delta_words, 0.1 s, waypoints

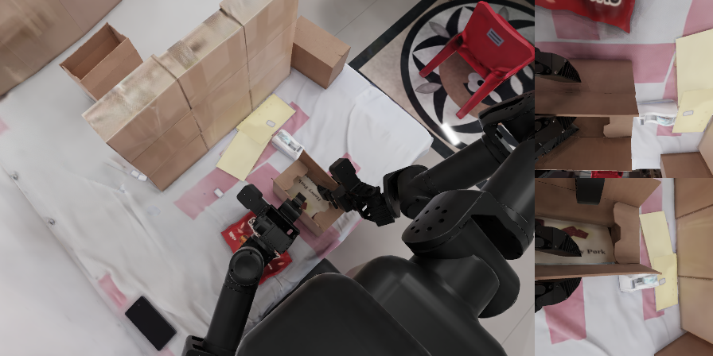R 174 972 259, -39 82 42, 74 0 67, 25. L 83 961 204, 32 82 48, 60 -57 56, 34. Camera 1101, 0 96 28, 100 0 0

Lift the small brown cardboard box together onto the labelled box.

R right 0 ccw 1 close 13 L right 0 tipaway 0 close 13
